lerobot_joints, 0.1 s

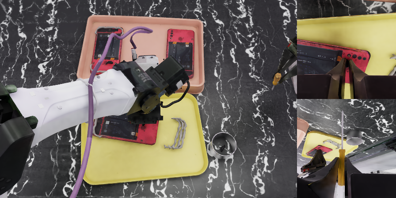R joints -10 116 109 -94 -11 45, 323 -302 157, -16 21 -96, -82 -57 1, 10. L joints -51 115 82 -44 -18 -52, 273 6 28, 37 3 -93, 4 -100 -1, 7. Camera -6 -7 710, 44 0 -90, 1 -100 0
{"right_j1.pos": -9.6, "right_j2.pos": 115.9, "right_j3.pos": 109.2, "right_j4.pos": -94.2, "right_j5.pos": -11.0, "right_j6.pos": 44.9, "right_grip.pos": 12, "left_j1.pos": -51.3, "left_j2.pos": 114.9, "left_j3.pos": 82.0, "left_j4.pos": -44.3, "left_j5.pos": -17.6, "left_j6.pos": -51.6, "left_grip.pos": 7}

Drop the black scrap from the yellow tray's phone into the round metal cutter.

{"right_j1.pos": -9.6, "right_j2.pos": 115.9, "right_j3.pos": 109.2, "right_j4.pos": -94.2, "right_j5.pos": -11.0, "right_j6.pos": 45.0, "right_grip.pos": 0, "left_j1.pos": -53.3, "left_j2.pos": 114.8, "left_j3.pos": 90.6, "left_j4.pos": -53.5, "left_j5.pos": -17.1, "left_j6.pos": -51.4, "left_grip.pos": 0}
